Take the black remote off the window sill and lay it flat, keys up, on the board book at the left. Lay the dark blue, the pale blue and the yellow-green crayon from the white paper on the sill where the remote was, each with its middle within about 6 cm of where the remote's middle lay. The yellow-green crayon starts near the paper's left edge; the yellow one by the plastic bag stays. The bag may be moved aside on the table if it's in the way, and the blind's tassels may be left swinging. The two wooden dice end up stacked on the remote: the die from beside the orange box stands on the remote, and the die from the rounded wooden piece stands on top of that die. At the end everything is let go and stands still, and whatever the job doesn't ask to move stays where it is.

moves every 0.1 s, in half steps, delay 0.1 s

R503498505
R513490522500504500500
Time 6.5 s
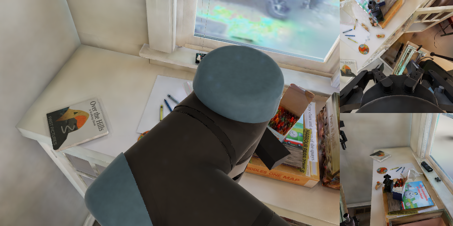C554 R516615290501600501548500412085

R529478550502508499500
R544470579504512498500
R555466606504514498500
R564468633504518500500
R572476658504520500500
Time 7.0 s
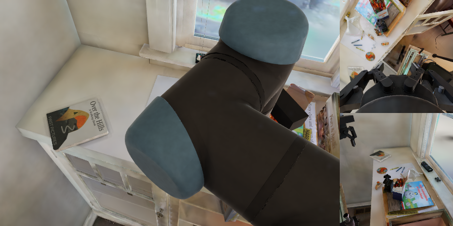C554 R526608309503600503539502408085

R575488682507524501500
R575504700507524501500
R570524716507526501500
R561548725507526501500
R547572729508528503500
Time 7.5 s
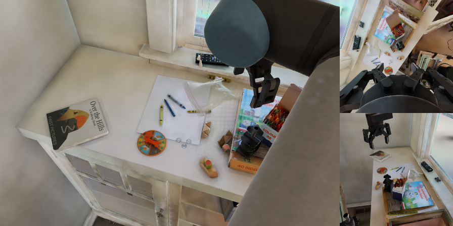C554 R543609356504600509520508402085

R532594725508528503500
R518612719508526503500
R503626704506526504500
R492634685507524505500
R481638664505522506500
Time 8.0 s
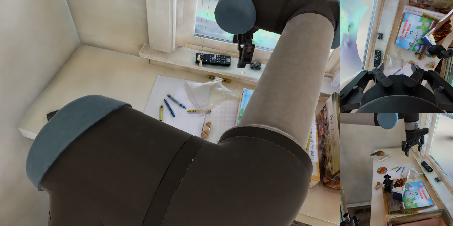C554 R548633405504599515498515401085

R472634641507520505500
R469624616504516504500
R470606589504514503500
R475584562502510504500
R482554536501506502500
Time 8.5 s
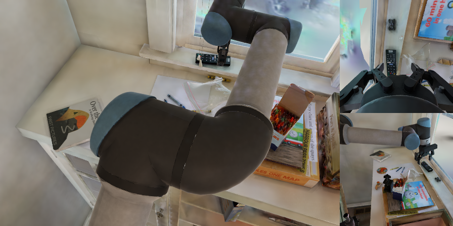C554 R542659430504598519485519403085

R489528514
R496512504
R497508499
R497506499
R497506499
R497504499
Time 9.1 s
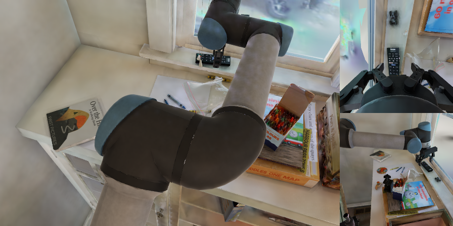C554 R541661432503598519485519403085

R499504498
R499504498
hold
hold
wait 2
R497500508500498500475
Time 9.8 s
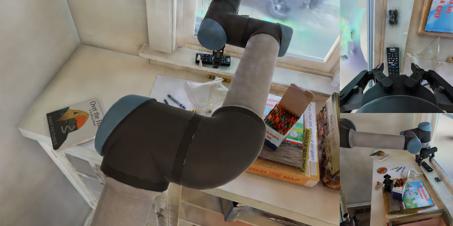C554 R541662432503598519485519403085

R496500518500498500475
R496506522500496500475
R496514518500496500490
R499522512
R499526507
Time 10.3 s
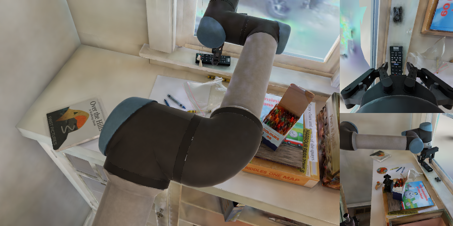C554 R540664436503598519487519403060

R501526506
R499526507
R500520504
R499514503
R501506502
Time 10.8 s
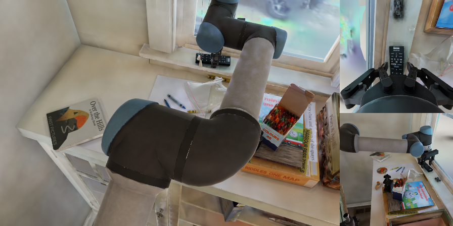C554 R540668437503598519487519403060

hold
hold
hold
R500502500500500500460
R500502500500500500460
R500500500500500500460
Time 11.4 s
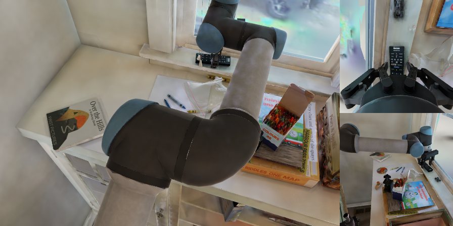C554 R540668437503598519487519403045

R500500500500500500460
R500500500498500501460
R500500500500500500460
R500500500500500500460
hold
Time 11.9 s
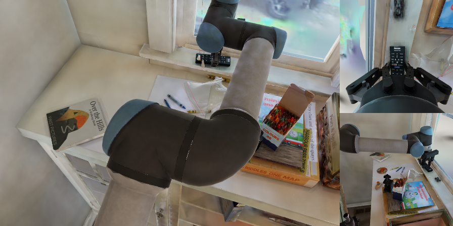C554 R540668437503598519487519403043

hold
hold
hold
R504484496
R510468488
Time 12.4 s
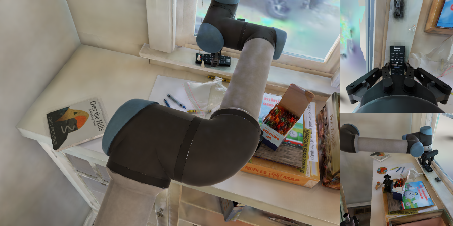C554 R540668437503598519487519403043

R513440469500482500490
R513420451500466500490
R505404433500454500490
R497400423503456501490
R490408427503456501490
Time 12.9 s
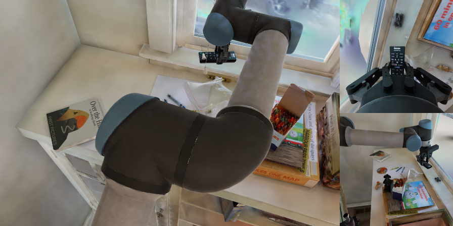C554 R542656427498598518507518402043

R490420436503456501490
R496450464502472499490
R501472484502488499490
R502488499
R502490499
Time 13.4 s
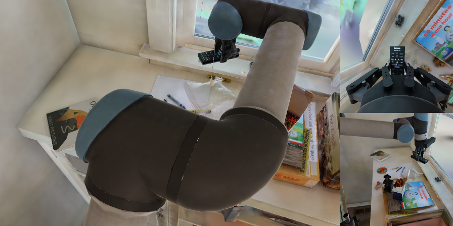C554 R540645417494598517529518406043

R502490499
R502490499
R502492499
R502494499
R501496502
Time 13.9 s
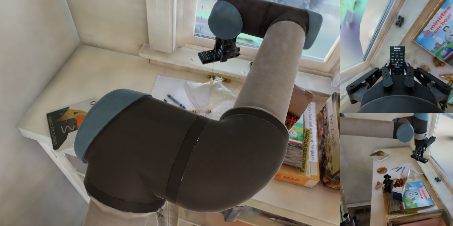C554 R540644417494598518529519406043

hold
hold
hold
hold
hold
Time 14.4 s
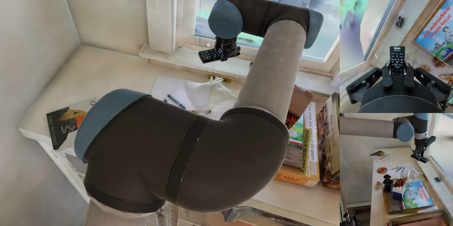C554 R540643417494598518529519406043

hold
hold
hold
hold
R489506501500496500490
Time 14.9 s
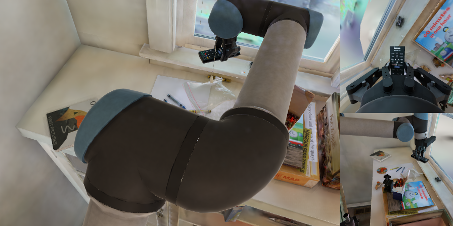C554 R540643417494598518529519406043

R454516503499484498490
R404530505499468498490
R352540504499450498490
R313550497499436498490
R281558486499424498490
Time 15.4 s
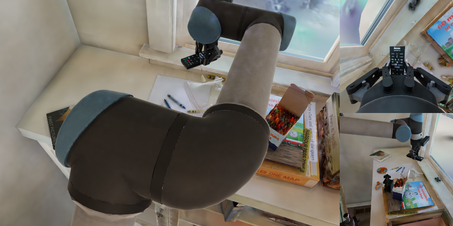C554 R521650418491598515550518415043

R259564470499416498490
R248566452500410500490
R247566432500408500490
R254566415501408502490
R270562402501412502490
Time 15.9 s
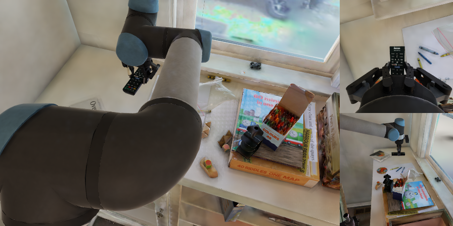C554 R461668406484599504595516472043

R294556397502418504490
R324548398502426504490
R358538408502438504490
R394528426501454502490
R436514452501472502490
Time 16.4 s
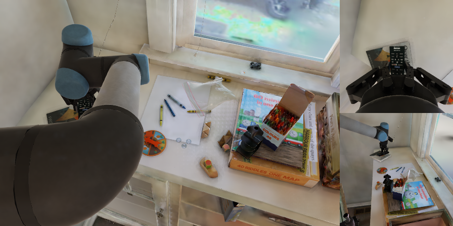C554 R422680384482598494595519526043

R471502479501488502490
R493496495
R498494501
R498494501
R498494501
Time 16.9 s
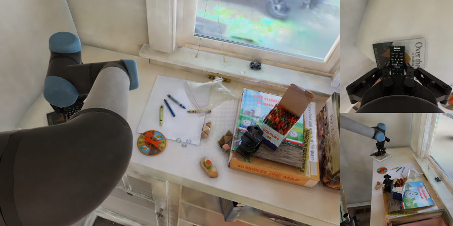C554 R419681381482598493593519531043

R500494500
hold
hold
hold
hold
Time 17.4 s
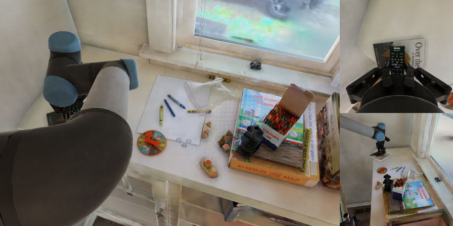C554 R419680381482598493593519531043

hold
hold
hold
hold
hold
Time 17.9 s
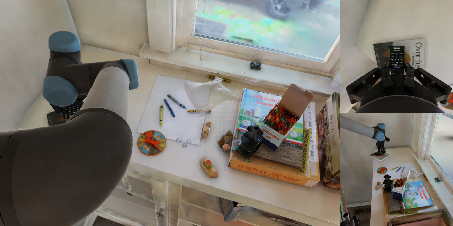C554 R419680381482598494593519531043

hold
hold
hold
hold
hold
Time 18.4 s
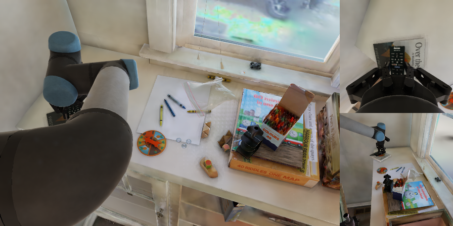C554 R419680381482598494593519531043

hold
R500506500
R500512500
R500518500
R500522500
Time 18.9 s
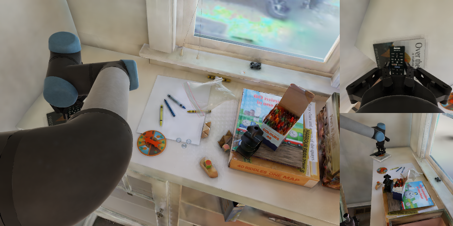C554 R419681381482598494593519531043

R499520498
R499518498
R499514498
R499512498
R499510498499500498515
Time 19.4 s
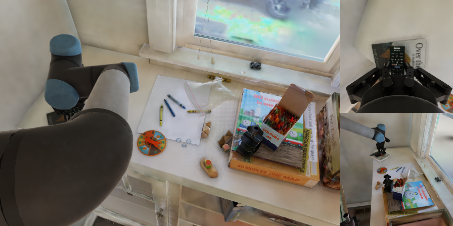C554 R419682381482598494593519531043

R499510498499500498515
R499508498500500500515
R499504498500500500513
hold
hold
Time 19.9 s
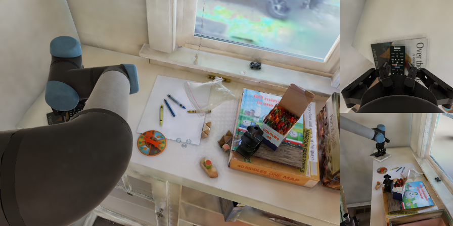C554 R419683381482598494593519531058

hold
hold
hold
hold
hold
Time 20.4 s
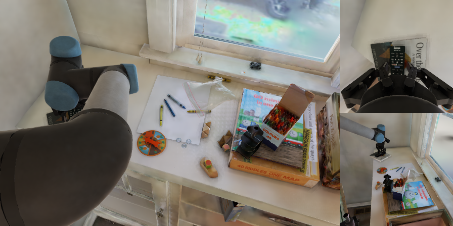C554 R419683381482598494593519531058

R503484501
R505466502
R529442504501512493462
R553428507503524487462
R567428509504528485462
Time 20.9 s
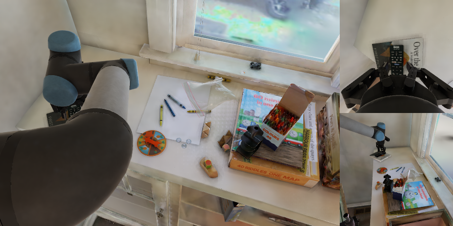C554 R423676381486599495596515525043

R567436509503524487477
R543460505501514493492
R520478504501506497500
R503490501
R503492501
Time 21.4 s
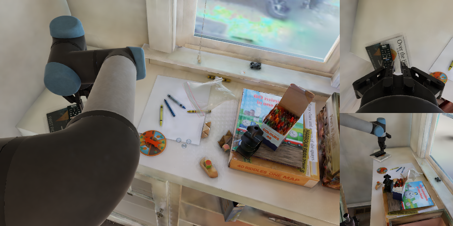C554 R431669382491600497598510515020

R503492501
R503492501
R501494502
hold
hold
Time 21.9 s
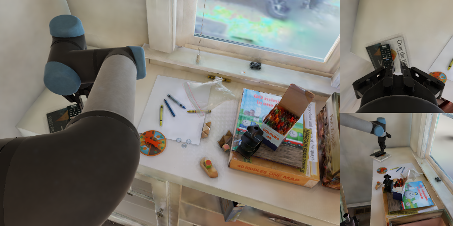C554 R431668382491600497598510515020

hold
hold
hold
R536508509501504497500
R623530531502510495500
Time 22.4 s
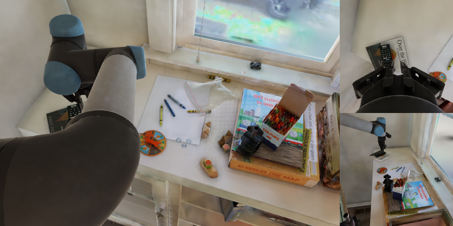C554 R432668383491600498598509515020

R730558544504518489500
R795576540503524487500
R699556519500516491500
R671550502498514492500
R622540493499510494500
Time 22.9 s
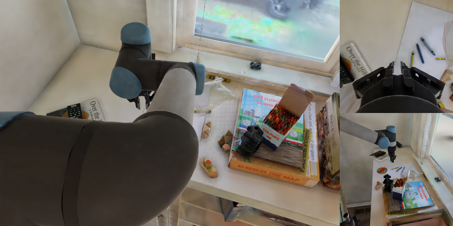C554 R477678390498600500600502502020

R600534495500508496500
R525516496
R499510498
R499510498
R499508498
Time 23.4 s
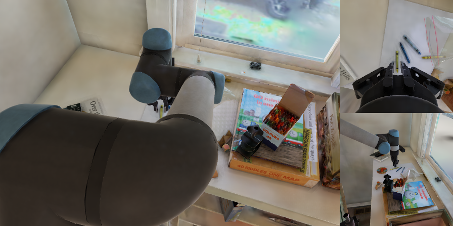C554 R491682389500600501600500499020

R499508498
R499506498
R500504500
R500504500
hold
